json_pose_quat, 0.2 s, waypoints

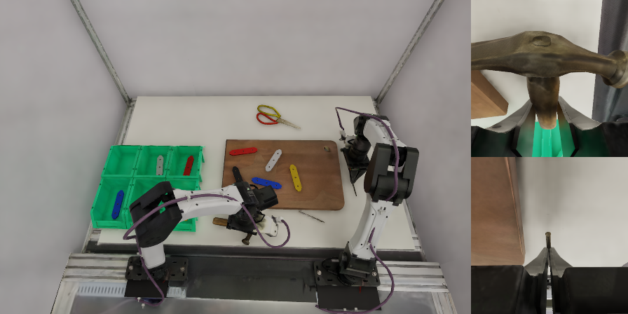R 325 -376 42, -14 0 -99, 7 -100 -1, 4. L 145 55 42, -1 0 -100, -98 20 1, 25. Camera -153 13 975, 52 4 -85, 3 -100 -3
{"right": {"position": [0.325, -0.376, 0.042], "rotation": [0.002, -0.997, -0.037, 0.073], "gripper": 0.004}, "left": {"position": [0.145, 0.055, 0.042], "rotation": [0.001, 0.633, -0.774, -0.003], "gripper": 0.025}}

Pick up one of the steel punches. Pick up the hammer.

{"right": {"position": [0.325, -0.378, 0.041], "rotation": [-0.001, -0.996, -0.036, 0.085], "gripper": 0.000}, "left": {"position": [0.146, 0.053, 0.043], "rotation": [0.000, 0.632, -0.775, 0.001], "gripper": 0.000}}
